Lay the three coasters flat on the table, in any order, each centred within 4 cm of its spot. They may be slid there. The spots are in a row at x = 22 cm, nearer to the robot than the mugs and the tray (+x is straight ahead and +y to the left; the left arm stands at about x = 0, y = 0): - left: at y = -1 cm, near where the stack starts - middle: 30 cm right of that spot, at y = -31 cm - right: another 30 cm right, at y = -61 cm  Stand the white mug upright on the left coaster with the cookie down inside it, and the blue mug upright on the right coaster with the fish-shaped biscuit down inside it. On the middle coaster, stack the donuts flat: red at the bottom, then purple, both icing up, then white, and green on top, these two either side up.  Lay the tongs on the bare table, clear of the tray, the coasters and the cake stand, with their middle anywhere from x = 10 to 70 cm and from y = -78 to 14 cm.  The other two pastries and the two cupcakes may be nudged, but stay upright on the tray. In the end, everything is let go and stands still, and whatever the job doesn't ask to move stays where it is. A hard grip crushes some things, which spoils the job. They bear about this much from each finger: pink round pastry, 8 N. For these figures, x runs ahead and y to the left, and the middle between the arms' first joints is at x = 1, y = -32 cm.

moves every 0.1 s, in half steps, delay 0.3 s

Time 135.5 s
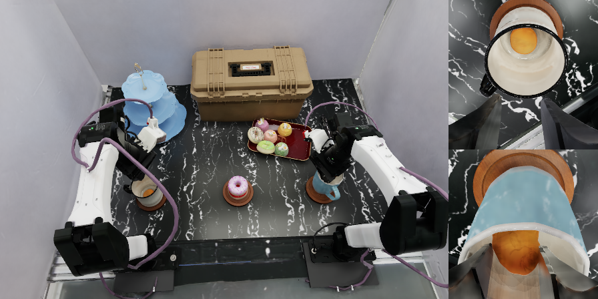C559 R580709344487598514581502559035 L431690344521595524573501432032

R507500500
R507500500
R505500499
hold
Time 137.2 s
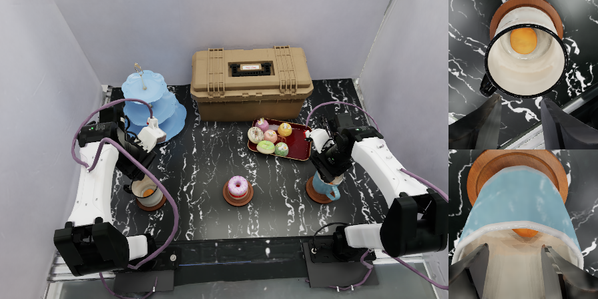C559 R581709345489598516582500558042 L431690344521595524573501432032

R498500499498500499485
R498500499498500499485
R500500500500500500489
hold
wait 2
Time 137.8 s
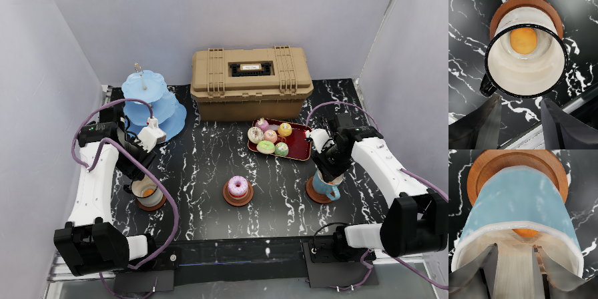C559 R581709345489598516582500558027 L431690344521595524573501432032

R498474499
R500446500
R499416502
R498392508
R476418521502490501500
R455452531501480503500
R449486535496476502500
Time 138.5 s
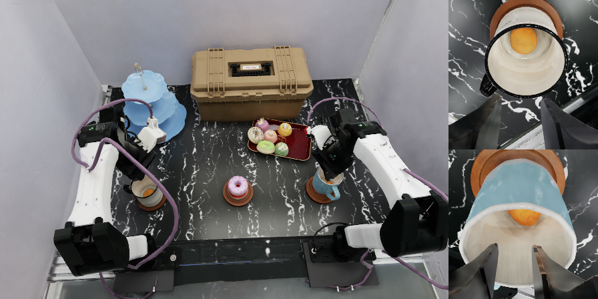C559 R580703346489598517582499558027 L431690344521595524573501432032

R442506546497474505500
R437508558503472507500
R428506569510468511500
R422506579514464511500
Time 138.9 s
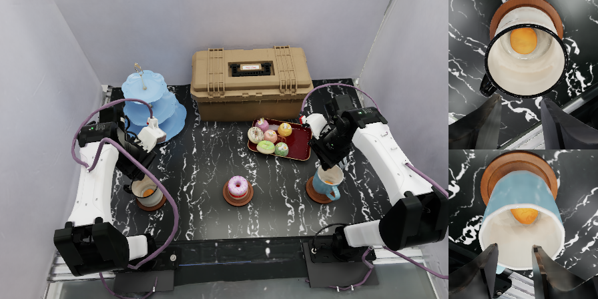C559 R575695350487598517577499563027 L431690344521595524573501432032

R419506584516464512500
R420506587518464513500
R417508588518464513500
R415508587518462513500
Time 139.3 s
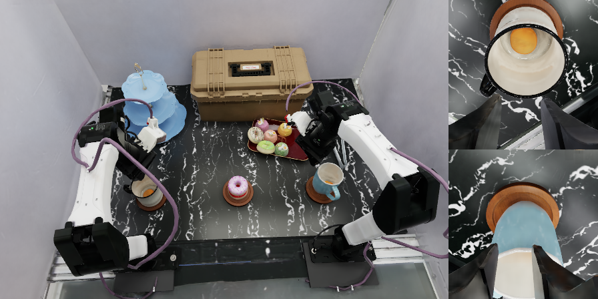C559 R567698357483597515568500573027 L431690344521595524573501432032

R414506588518462513500
R412506587517460515540
R413508586517460515540
R414508584515462514538
